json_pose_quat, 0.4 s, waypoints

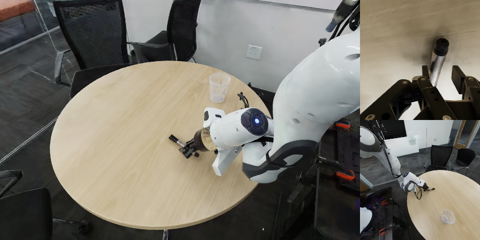R 608 130 19, 59 -16 -79, 26 97 -1, 37. Camera 409 586 658, 31 -64 -71, -90 -43 -1
{"arm": {"position": [0.608, 0.130, 0.019], "rotation": [0.318, 0.122, 0.939, -0.045], "gripper": 0.037}}

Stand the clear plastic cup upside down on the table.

{"arm": {"position": [0.608, 0.122, 0.059], "rotation": [0.294, 0.099, 0.949, -0.061], "gripper": 0.081}}
